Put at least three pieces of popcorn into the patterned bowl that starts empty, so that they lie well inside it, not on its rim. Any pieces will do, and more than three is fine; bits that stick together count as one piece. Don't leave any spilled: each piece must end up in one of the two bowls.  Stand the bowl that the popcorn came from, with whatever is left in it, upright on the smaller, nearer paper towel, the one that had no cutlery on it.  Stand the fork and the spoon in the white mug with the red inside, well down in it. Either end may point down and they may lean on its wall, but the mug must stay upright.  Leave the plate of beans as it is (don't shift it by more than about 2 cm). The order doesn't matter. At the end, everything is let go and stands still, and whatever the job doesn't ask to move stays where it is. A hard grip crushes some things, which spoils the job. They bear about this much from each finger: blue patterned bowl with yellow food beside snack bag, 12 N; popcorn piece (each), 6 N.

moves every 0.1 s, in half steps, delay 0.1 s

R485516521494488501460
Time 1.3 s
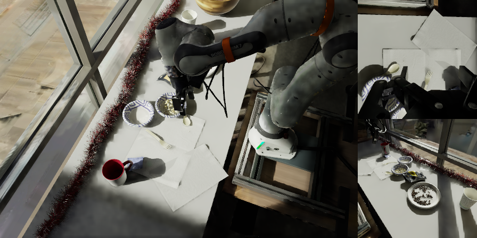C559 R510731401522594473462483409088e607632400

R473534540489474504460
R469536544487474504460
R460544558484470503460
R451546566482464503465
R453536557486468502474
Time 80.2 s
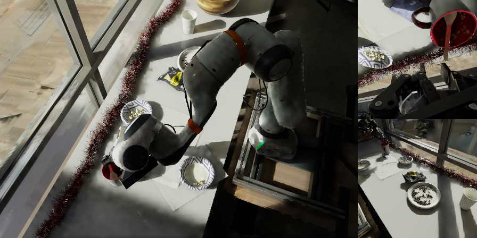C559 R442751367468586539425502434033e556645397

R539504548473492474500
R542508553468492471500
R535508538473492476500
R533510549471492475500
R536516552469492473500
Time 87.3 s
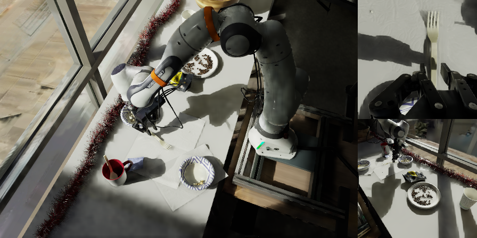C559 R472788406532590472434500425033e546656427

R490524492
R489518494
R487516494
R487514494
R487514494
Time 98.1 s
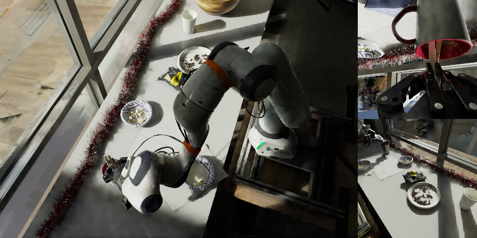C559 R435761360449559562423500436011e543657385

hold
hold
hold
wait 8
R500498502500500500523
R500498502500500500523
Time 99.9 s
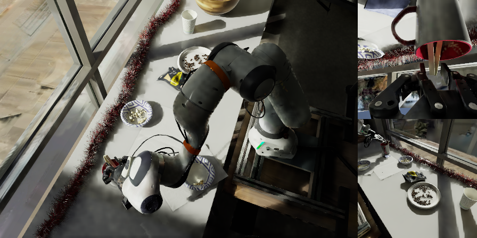C559 R435762360449559562423500437033e544656385

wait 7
R519462480
R535424459
R552390440
R567370431
R558404449
R542446474501500494500
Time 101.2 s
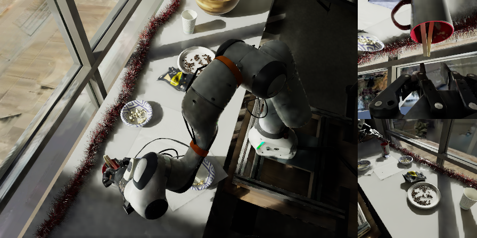C559 R439747351447558562423497436033e549652384

R526488497503500493500
R518512509503500491500
R514518510503500491500
R512514508501500492500
R509510504
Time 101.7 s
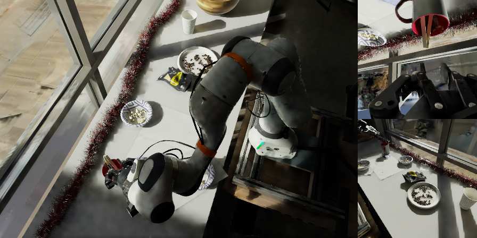C559 R442741349447558562423498436033e553649384

R506504501
R504502499
hold
hold
hold
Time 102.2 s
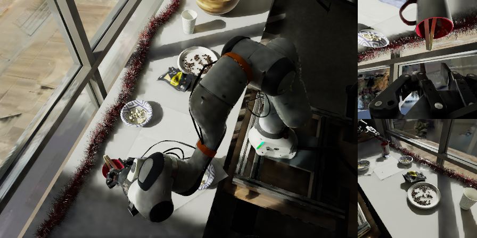C559 R443743350449559563423501436033e553649384

hold
hold
hold
hold
hold
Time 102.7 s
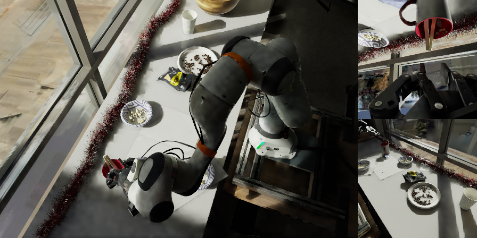C559 R443743350449559562423500436033e553649384

hold
hold
hold
hold
hold
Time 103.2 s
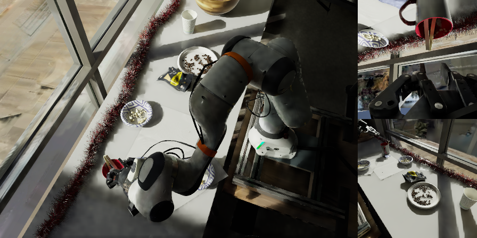C559 R443742350449559562423500436033e553649384

done
